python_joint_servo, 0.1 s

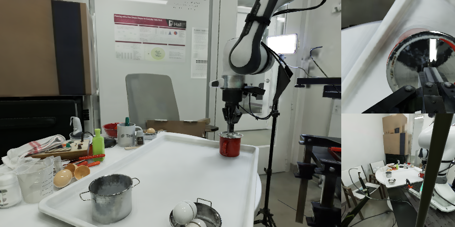R joints -46 33 8 -130 -17 162 -56, 422 -303 108, -1 -1 -100, -55 84 0, 2. Camera 330 511 309, 39 -90 -17, -92 -40 0
arm.servo_j([-0.806, 0.568, 0.139, -2.262, -0.298, 2.834, -0.980])
arm.gripper.move(0.002)

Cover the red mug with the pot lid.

arm.servo_j([-0.831, 0.578, 0.157, -2.254, -0.295, 2.834, -1.020])
arm.gripper.move(0.000)
